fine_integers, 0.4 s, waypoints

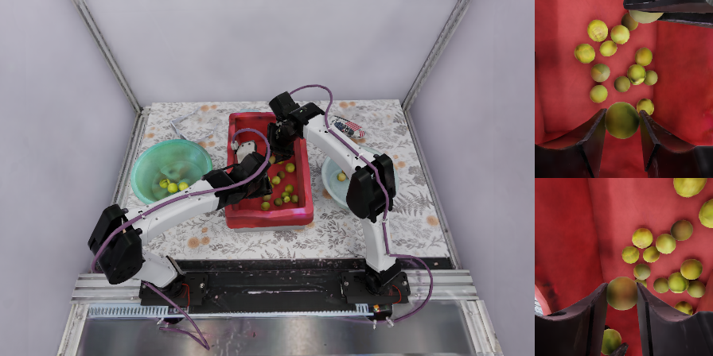R 373 6 164, 26 36 -90, -1 -93 -38, 30. L 266 30 162, 63 -27 -73, 1 -93 36, 33. Camera -167 17 956, 50 0 -86, -1 -100 -1
37341,618,16424,-27360,816,-3569,3011,26611,3008,16214,26323,1912,9248,3316

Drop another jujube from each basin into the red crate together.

37367,637,16414,-27351,824,-3579,1724,26656,2861,16512,26241,1895,9264,2006
